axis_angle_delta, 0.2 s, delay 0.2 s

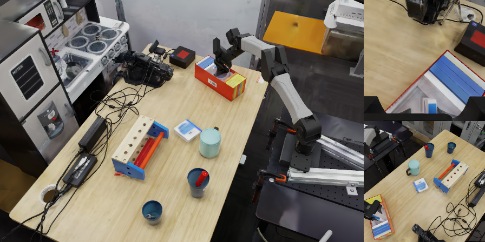R 468 -390 91, 66 15 -74, 34 -94 11, 44. Camera 170 835 1178, 24 -59 -77, -93 -37 -1

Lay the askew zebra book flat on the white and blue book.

position: -0.1 0.0 -0.1; rotation: -0.08 0.61 0.79 0.2
